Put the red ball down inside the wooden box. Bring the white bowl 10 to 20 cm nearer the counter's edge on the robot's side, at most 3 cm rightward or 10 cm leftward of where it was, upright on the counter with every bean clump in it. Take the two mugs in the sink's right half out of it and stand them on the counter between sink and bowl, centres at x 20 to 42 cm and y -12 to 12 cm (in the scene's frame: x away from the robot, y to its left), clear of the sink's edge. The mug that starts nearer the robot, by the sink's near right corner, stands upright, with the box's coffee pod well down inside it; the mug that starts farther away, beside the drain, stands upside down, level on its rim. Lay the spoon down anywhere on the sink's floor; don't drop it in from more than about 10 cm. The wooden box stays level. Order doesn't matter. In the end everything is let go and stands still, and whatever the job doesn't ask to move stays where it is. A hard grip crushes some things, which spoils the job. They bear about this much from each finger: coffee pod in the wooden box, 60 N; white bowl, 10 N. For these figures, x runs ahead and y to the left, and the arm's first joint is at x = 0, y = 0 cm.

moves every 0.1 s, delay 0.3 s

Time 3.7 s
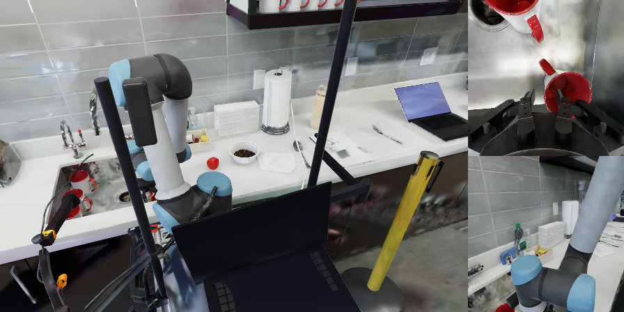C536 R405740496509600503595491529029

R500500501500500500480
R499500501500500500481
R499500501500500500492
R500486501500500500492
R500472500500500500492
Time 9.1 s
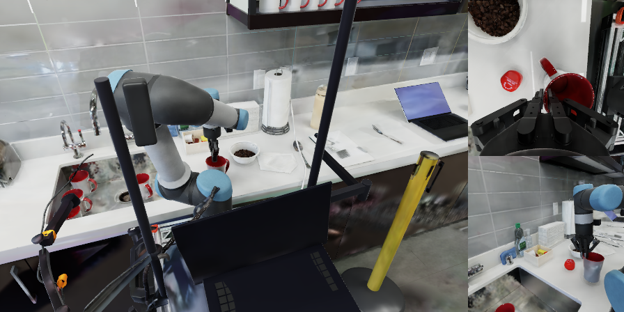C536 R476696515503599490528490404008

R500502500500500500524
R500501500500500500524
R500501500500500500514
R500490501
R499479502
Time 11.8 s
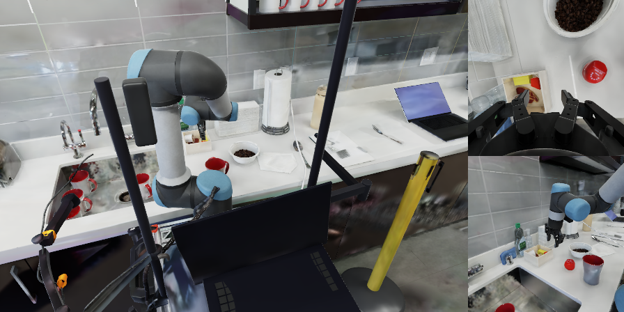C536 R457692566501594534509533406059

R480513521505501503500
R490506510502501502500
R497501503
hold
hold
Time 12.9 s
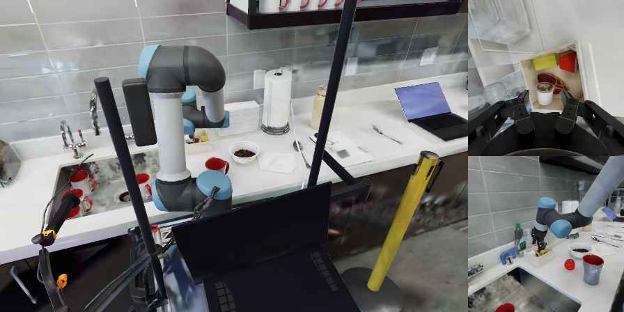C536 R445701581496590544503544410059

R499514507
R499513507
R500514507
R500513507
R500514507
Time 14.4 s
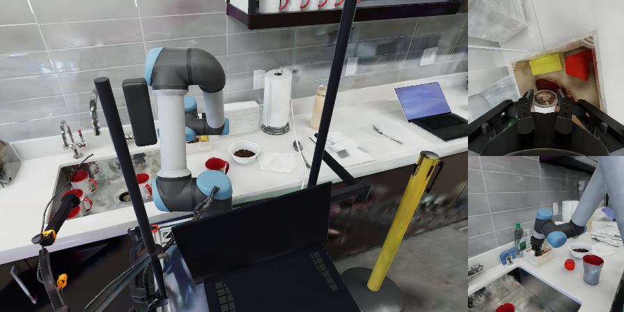C536 R444712587496589545501545411041

R504459480498502499460
R506450479496504498490
R513451467491510496490
R517458458489513495490
R521464450486516494490
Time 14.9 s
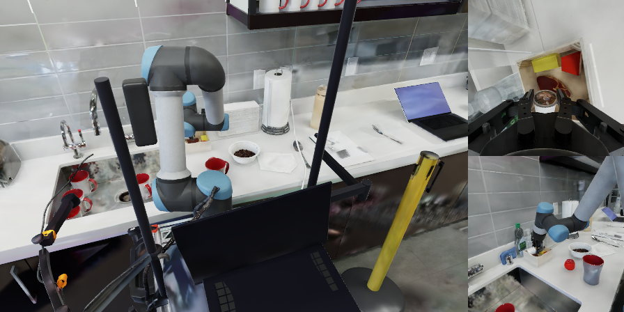C536 R445700581498591542500542409041

R521464450486515494490
R521464451486516493490
R520463451486516493490
R520464451486516493490
R520463451486515494490
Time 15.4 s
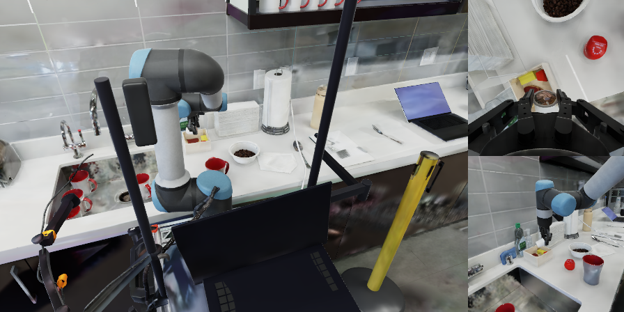C536 R454683560514597521482523404041

R513476469492510496490
R506488488497504498490
hold
hold
hold
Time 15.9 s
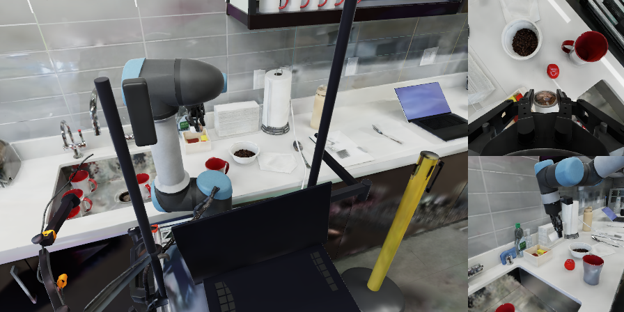C536 R461671543524597501465509407041

R512504477497503498490
R533515427491509494490
R549527383486514490490
R542527390487512491490
R521515441493506495490
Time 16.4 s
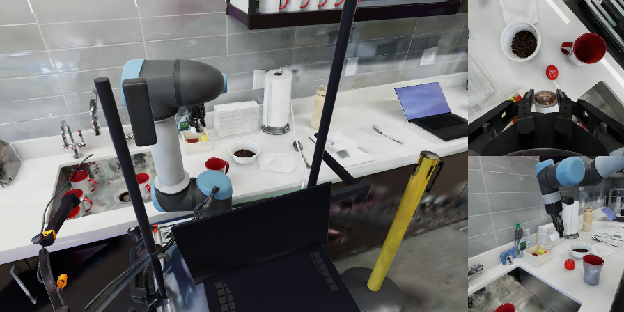C536 R468674528528596493460505408041

R505504483
hold
hold
hold
R504505497498501495490
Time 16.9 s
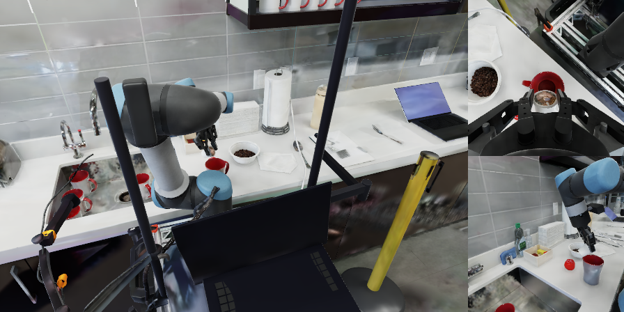C536 R475680507533593482453500412041

R507509494495501490490
R509513492493500487490
R508512492492500487490
R508513493493500488490
R507513493493500488490
R505515495495500491490
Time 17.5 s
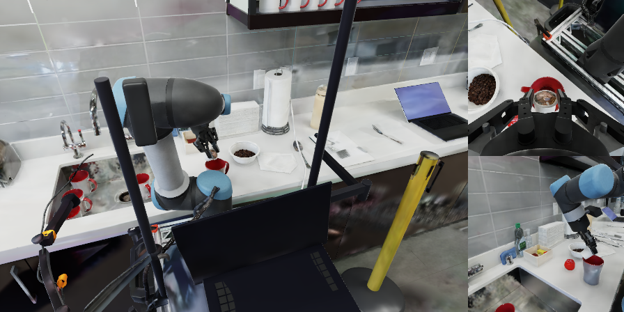C536 R478683505545586476453500412041

R502516497496500493490
R501516498497500495490
R500516499497500495490
R500511499498500497515
R500506499499500498515
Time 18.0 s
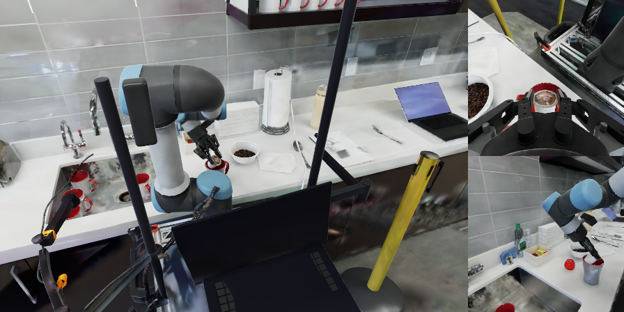C536 R480689504557577470452500412041

R500501499500500500515
R500501499500500500511
R500491499
R500480499
R498467507502502502512
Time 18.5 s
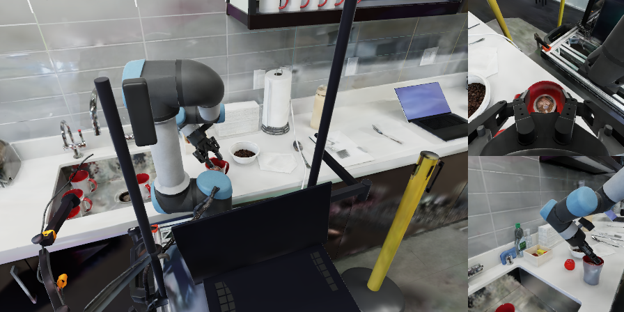C536 R480692504559575468452500412056

R496462515504505505512
R495459524506508507528
R494459526507510509518
R496474518505507506516
R499488508503503503500
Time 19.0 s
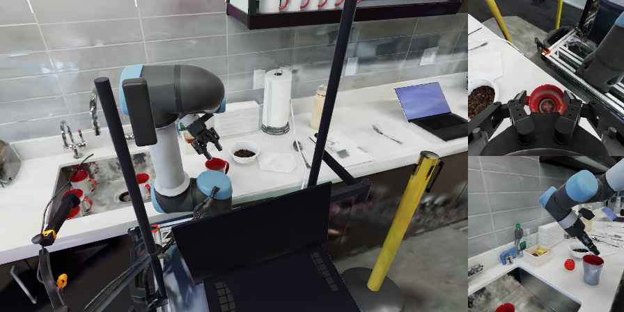C536 R479677509552579468447501415075

hold
hold
hold
hold
R499503502501502501500
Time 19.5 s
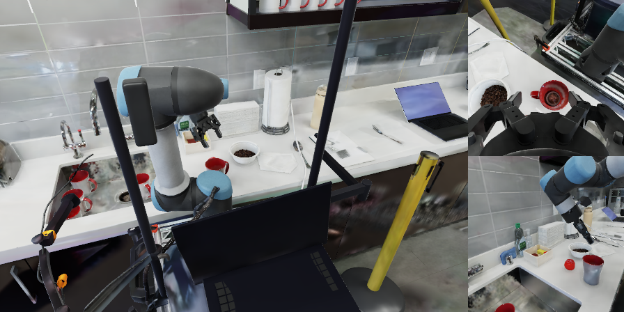C536 R478672512548582469443502418085

R497513507503505504500
R495527513507509508500
R493541519510512511500
R492549524513514514500
R491551529515516515500
R492549531516516516500
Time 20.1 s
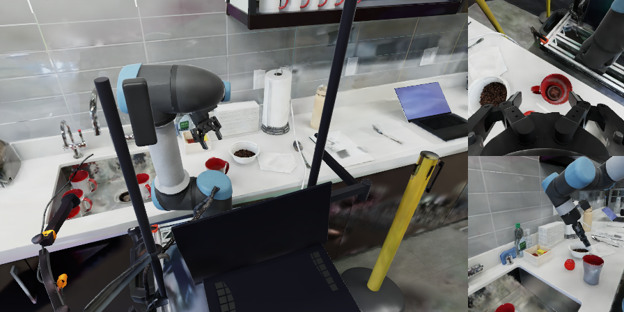C536 R477680516538588472436503423085

R492544531516516516500
R494538528516513515500
R496529524514511513500
R498521518511508510500
R499513511507506506500
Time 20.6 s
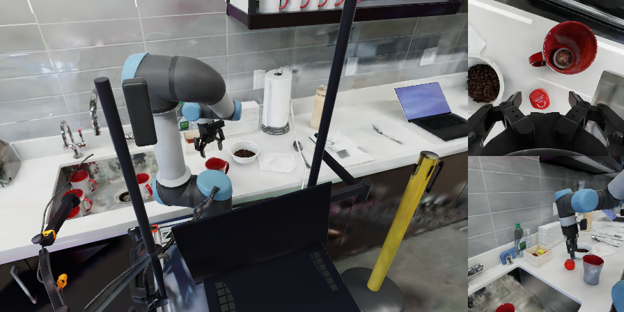C536 R473701530510599490419502442085

R499507504503503503500
R499503500
hold
hold
hold
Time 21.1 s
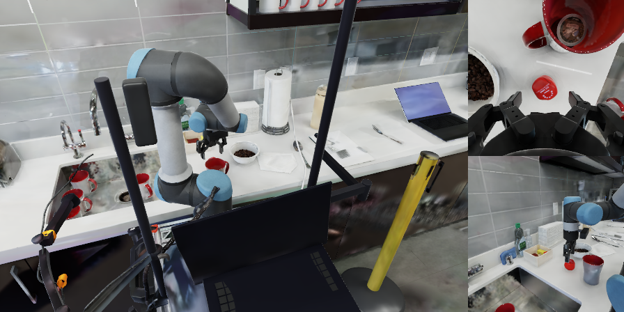C536 R472706535500600500414500449085

R502504504
R503507508
R503511508499500500495
R501513505500500500495
R501515502500500499493
R500515501
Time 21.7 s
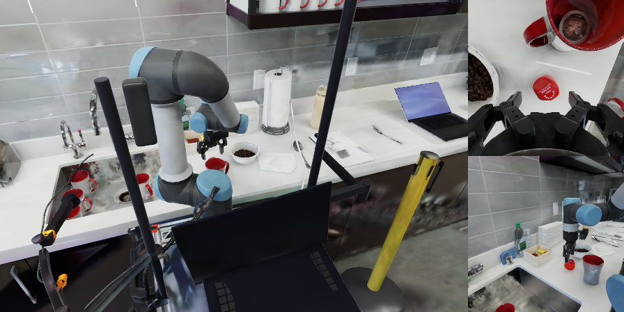C536 R473708537500600500414499449084

R500516501500500500494
R499516500
R500510500500499500460
R500504499500499500460
R500500500500500500460
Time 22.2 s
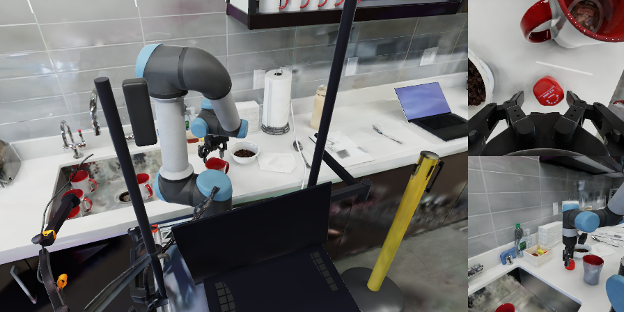C536 R473715537500600500414500449074

R499500500500500500460
R498486502500499500460
R497473503500498500460
R489462517500491500460
R480461530500485500490
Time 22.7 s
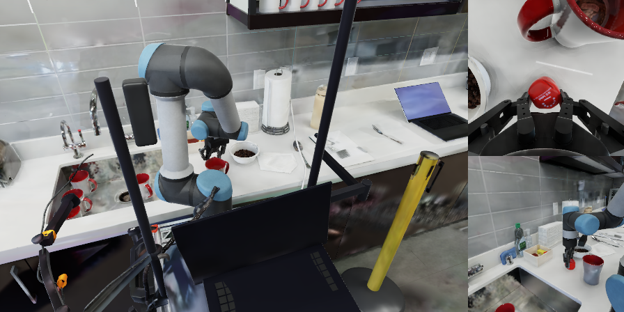C536 R473716537500600499414500449046

R473462542500479500490
R471464543500479500490
R481477529500486500490
R491490513501494500490
R500499500
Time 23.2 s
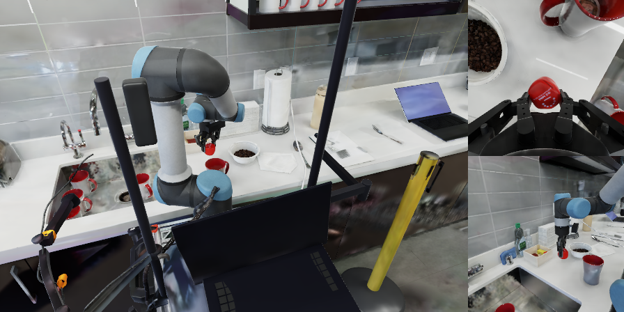C536 R465699550500600499428499431046

hold
hold
R495499509500497500490
R485498530500492500490
R470499555500485500490
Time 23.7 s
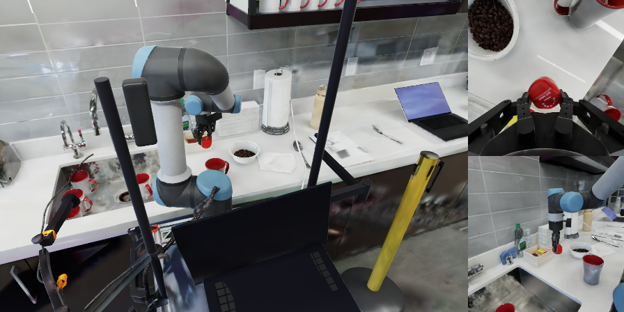C536 R463697553500600500431500427046

R457503569500481500490
R453507566500481500490
R463507546500486500490
R482504521500493500490
R495501505
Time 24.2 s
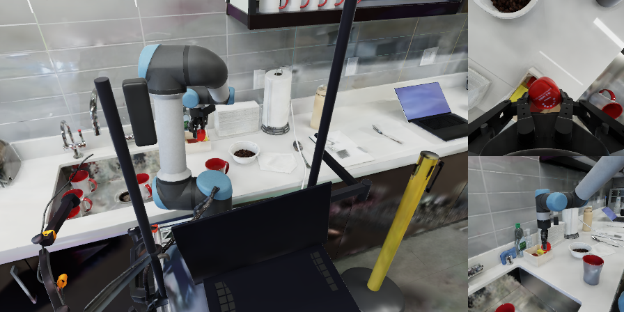C536 R450697575500600500448500415046

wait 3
R498505501
R497510502501501500490
R497514502
R499514500
R499515499
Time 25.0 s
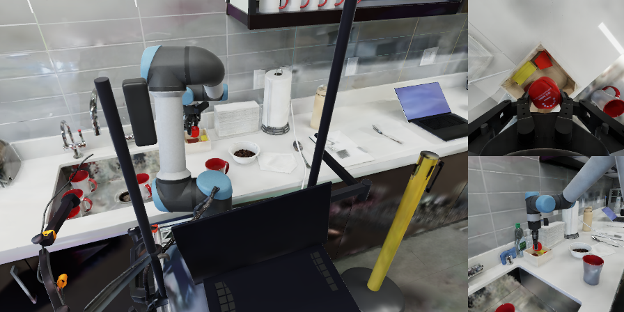C536 R445700580500600500453500412046

R500516499
R500516499
R500516499
R500516499
R500516499
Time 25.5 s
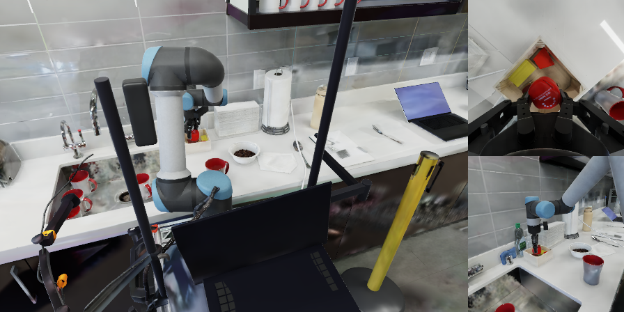C536 R444706581500600501452501412046

R500513498
R500510498
R500506498499501500515
R500503499499501500515
R500502499499501500515
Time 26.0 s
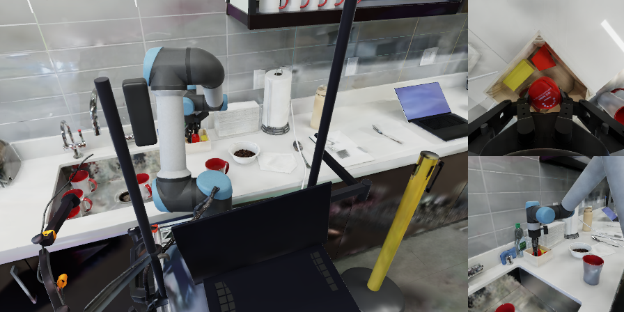C536 R444711581500600501452501412046

R500501500500500500511
R500491499
R500480499
R504466495501502500500
R507459492501505501500
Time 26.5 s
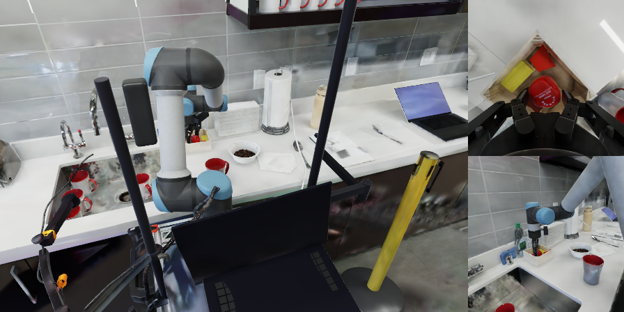C536 R444711580500600500452500412061

R516460481503511502514
R523465472503515503514
R528469466504518503523
R528469467504518503512
R518481479503512502510
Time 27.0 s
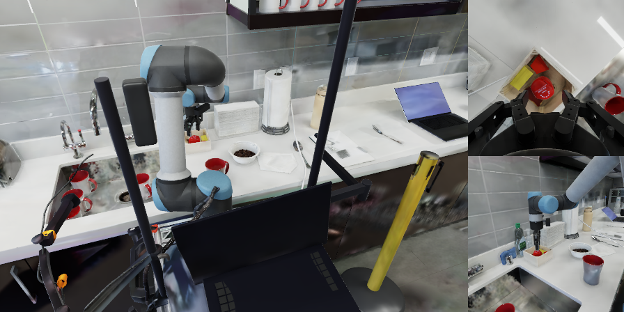C536 R449696574498600502442501418074

R509492490502505501500
hold
hold
hold
hold
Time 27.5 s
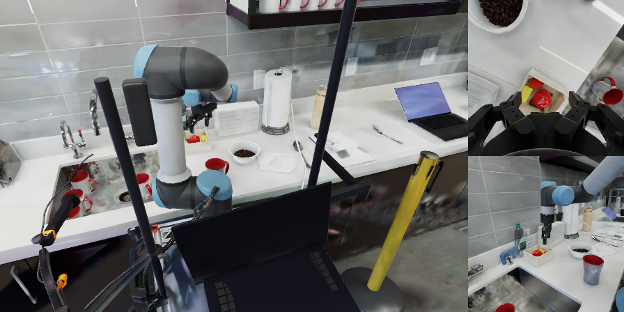C536 R456689566496600507431502428085

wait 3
R510504505501504500500
R538514515503515502500
R575527524506529505500
R604536524509539507500
R614537516510541507500
R603532506509536506500
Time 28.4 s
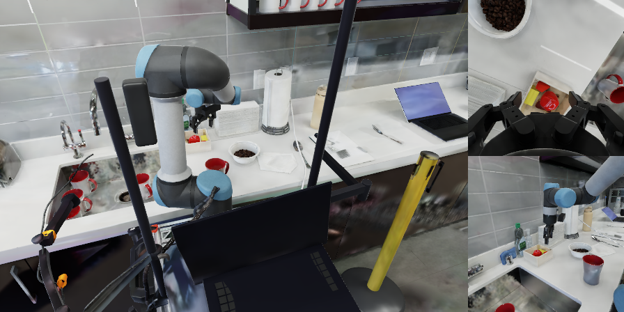C536 R468692570495599511420503441085

R571522500506525504500
R532511498502511502500
R508505499
R500502500
hold
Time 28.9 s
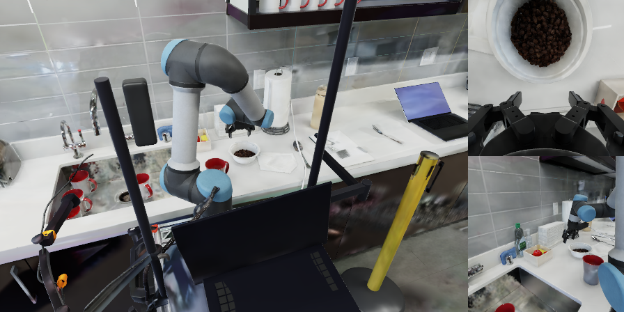C536 R507704574496597526401500485085

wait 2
R501506501
R503511501
R502515501
R501515500
R500516499
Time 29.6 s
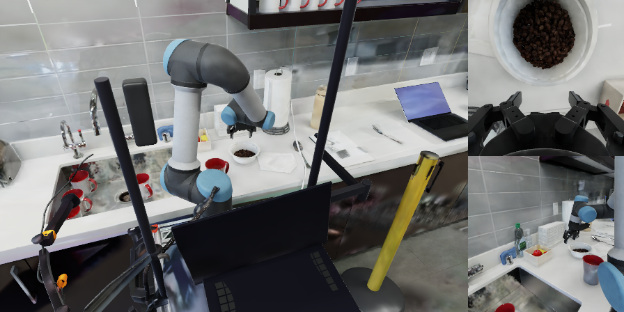C536 R507706574496597525401500485085

R500517499
R500516498
R499515497
R500510492
R501506488
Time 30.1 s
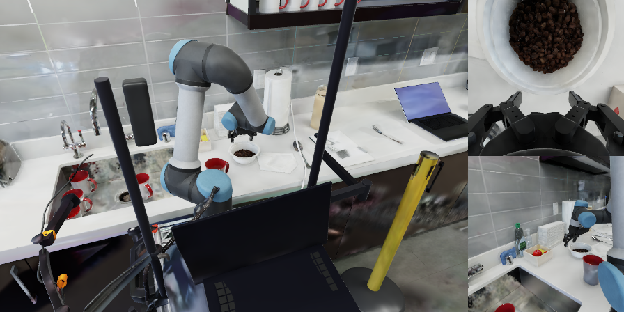C536 R508713575496597525401500485085

R502502485
R502501485
R502500484
R502500484
R502499484
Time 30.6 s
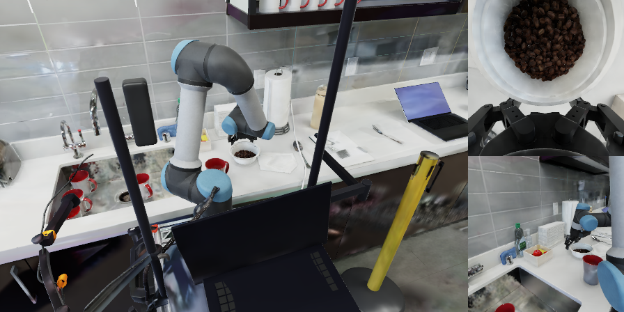C536 R508715570496597525401500485085

R502499484
R502499484
R501500485
R501500485
R502499485
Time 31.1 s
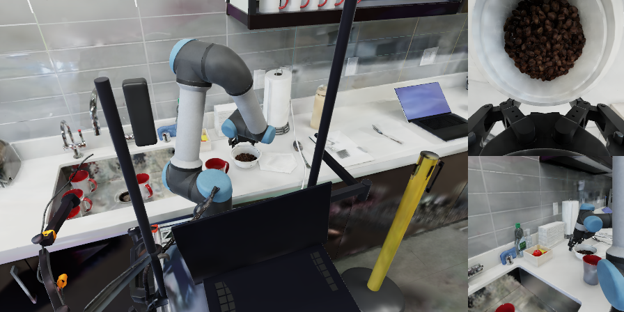C536 R509715562496597525401500485085

R502499484
R502499484
R502500484
R502500484
R502500484
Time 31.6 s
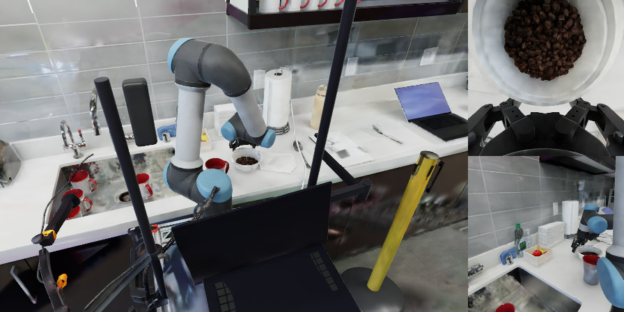C536 R510715556496597525401500485085

R501499484
R502499485
R502499485
R502500485
R501500484
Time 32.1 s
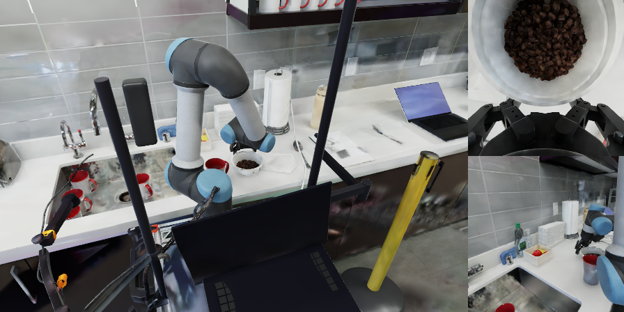C536 R511715550496597525401500485085

R501500484
R502499484
R501486494
R499472503
R514460512500494500491
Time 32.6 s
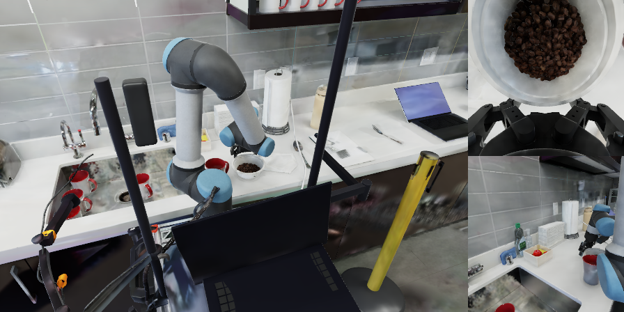C536 R512715542496597525401500485085

R530458513500487500491
R546459515499480501479
R550461515499478501487
R553463515499477501477
R552464514499477500488
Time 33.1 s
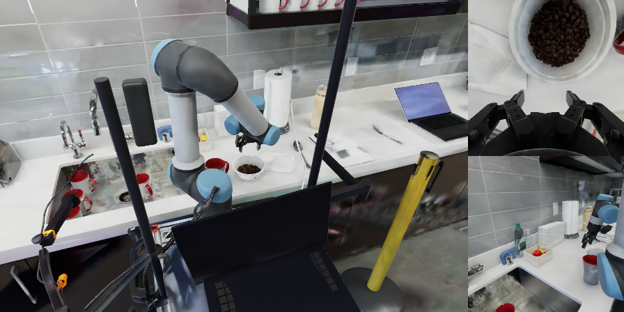C536 R520700546492597524404499472075

R552463515499477501477
R552463515498477501487
R553463514498477501477
R553464514498477500488
R553464514499477501477
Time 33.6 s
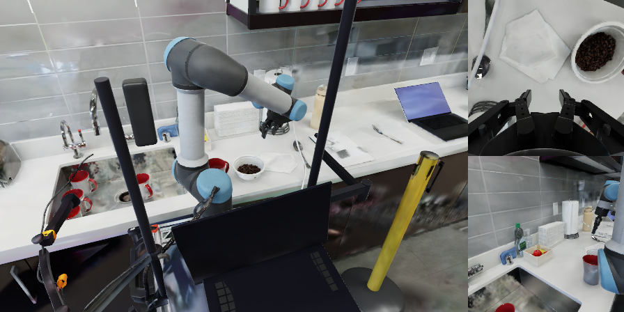C536 R544684553482597517420496439040

R552465514499477501487
R553465513498477501477
R553465513498477501488
R534477509499486500488
R515490504500494500500
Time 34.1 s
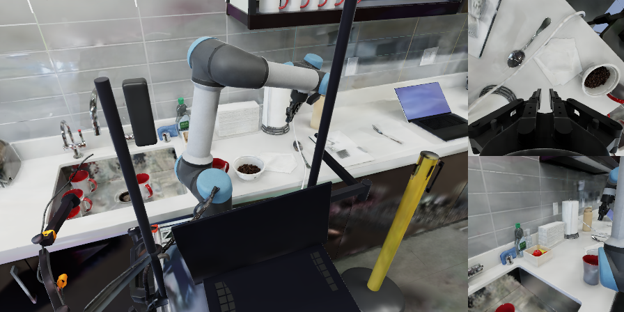C536 R567667560477597507448494415016

hold
hold
hold
hold
R502504500500498500496
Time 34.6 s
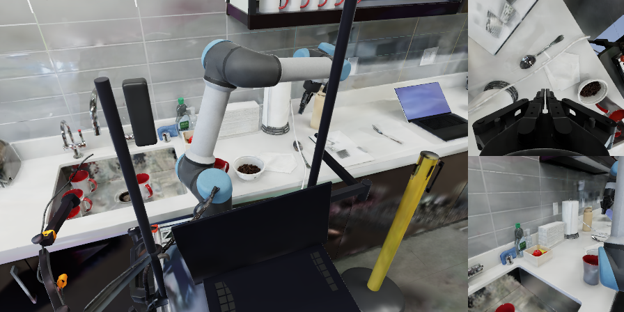C536 R576661562476597503459493409004

R506516502500493502514
R512532504501485504500
R517547506502478506500
R519556506503474507491
R519562505504472508486
R517563503505473508487
R514559502505475508500
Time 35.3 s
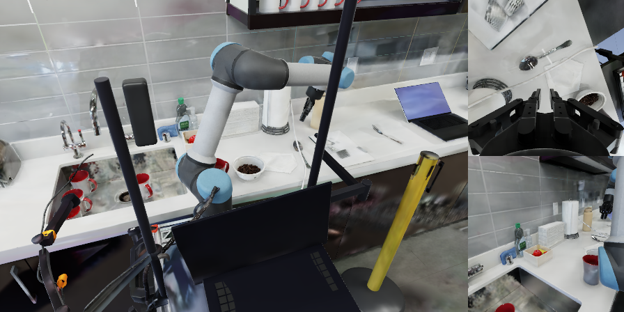C536 R581676564469595498482493402017

R510548501504480507500
R506531500503487505500
R503514499502495502496
R501504499501499500514
hold
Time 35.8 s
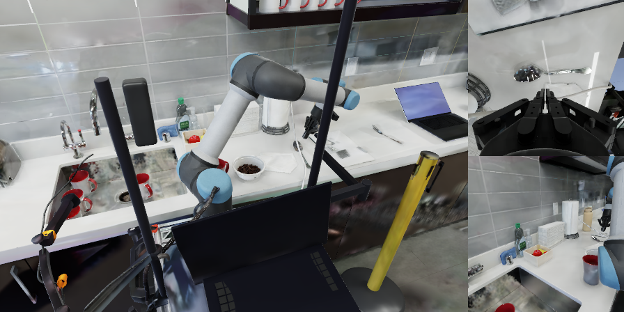C536 R586700565460591492518499402004

hold
R500499500500500500491
R500499500500500500486
R500499500500500500487
hold
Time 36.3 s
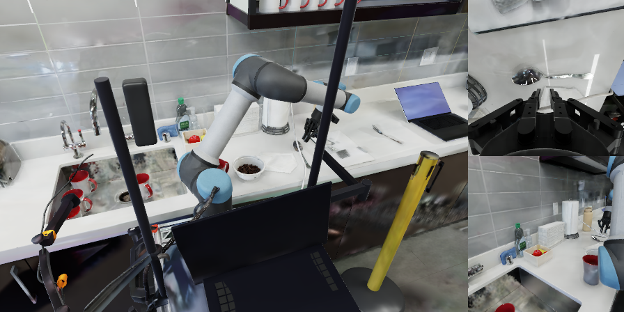C536 R587701565460591492519500402017

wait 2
R498505500
R495510501
R493514501
R492514501
R492515500
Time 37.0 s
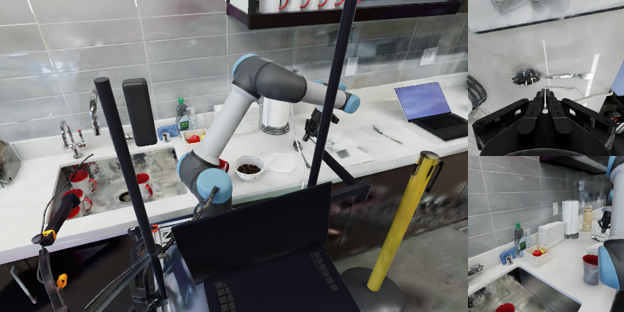C536 R586703565460592493519500402004

R492516500
R492517500
R492517500
R492517500
R492517500
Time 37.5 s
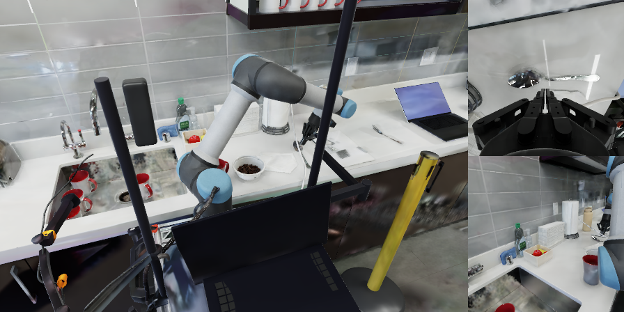C536 R584708564461592493519500402004

R492518500
R491518500
R493517500
R495516500
R502511502
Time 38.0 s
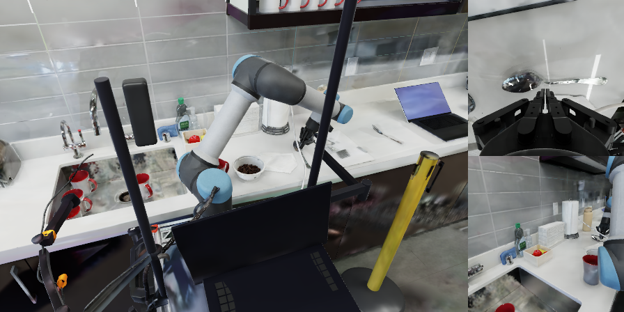C536 R581714564461592493519500402004

R508507504
R512504505
R513504504
R508495502498502500496
R502486500498505500514
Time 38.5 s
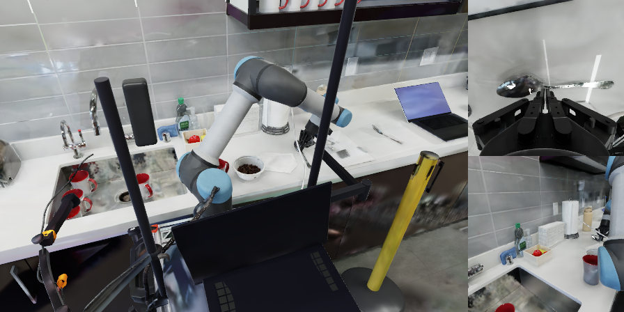C536 R583717565461592493519500402004

R501484498496512498510
R503488499495517496512
R505491499494520494508
R505491499494520494506
R505490498494520494513
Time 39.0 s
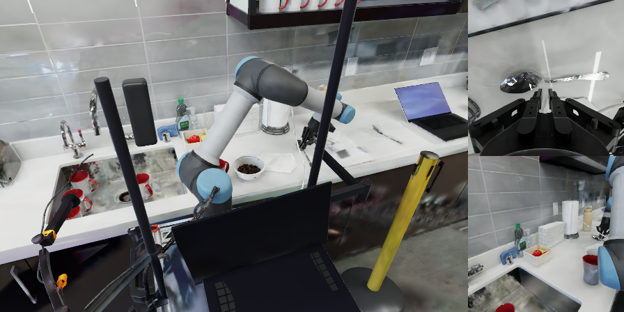C536 R585712565462592494506496400014

R506490498494520494507
R506490498494520494514
R506490498495520494508
R505490498495520495514
R505490499495520495507
